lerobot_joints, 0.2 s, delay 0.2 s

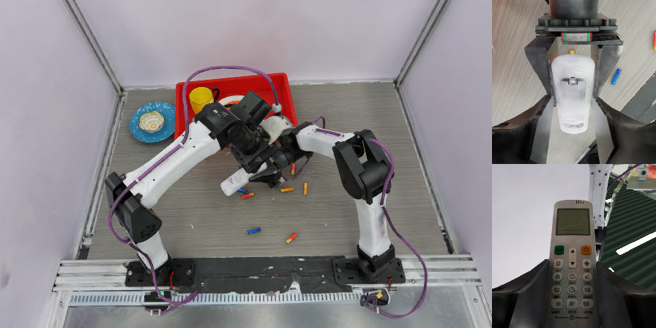R joints 31 120 81 -51 -84 90, 241 37 178, -51 86 -9, -86 -51 0, 47. L joints -47 99 106 -71 4 11, 248 25 226, 23 -36 -90, -86 -52 -1, 43. Camera -176 18 947, 50 3 -86, -1 -100 -4
{"right_j1.pos": 30.5, "right_j2.pos": 120.4, "right_j3.pos": 80.8, "right_j4.pos": -50.9, "right_j5.pos": -84.3, "right_j6.pos": 89.7, "right_grip.pos": 53, "left_j1.pos": -47.4, "left_j2.pos": 99.3, "left_j3.pos": 105.5, "left_j4.pos": -70.8, "left_j5.pos": 3.8, "left_j6.pos": 10.7, "left_grip.pos": 49}

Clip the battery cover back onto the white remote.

{"right_j1.pos": 30.5, "right_j2.pos": 119.9, "right_j3.pos": 79.9, "right_j4.pos": -48.3, "right_j5.pos": -83.8, "right_j6.pos": 91.4, "right_grip.pos": 41, "left_j1.pos": -47.1, "left_j2.pos": 98.0, "left_j3.pos": 104.9, "left_j4.pos": -71.0, "left_j5.pos": 4.4, "left_j6.pos": 11.4, "left_grip.pos": 38}
